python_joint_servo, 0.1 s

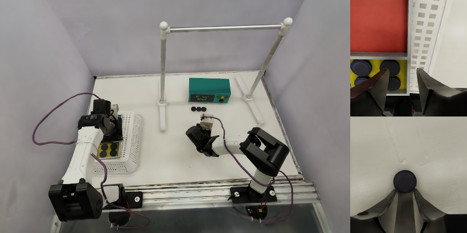R joints 48 102 43 7 46 43, 319 -105 19, 81 -16 -56, -19 -98 1, 22. L joints 1 73 63 -61 -2 -4, 242 315 154, 32 3 -95, 10 -100 0, 36. Camera -112 48 926, 52 -1 -86, -4 -100 -1
right.servo_j([0.842, 1.787, 0.751, 0.128, 0.797, 0.744])
right.gripper.move(0.022)
left.servo_j([0.025, 1.269, 1.106, -1.073, -0.029, -0.068])
left.gripper.move(0.036)

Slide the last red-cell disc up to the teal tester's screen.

right.servo_j([0.716, 1.893, 0.840, 0.269, 0.702, 0.565])
right.gripper.move(0.021)
left.servo_j([0.146, 1.177, 1.018, -1.038, 0.030, 0.083])
left.gripper.move(0.037)
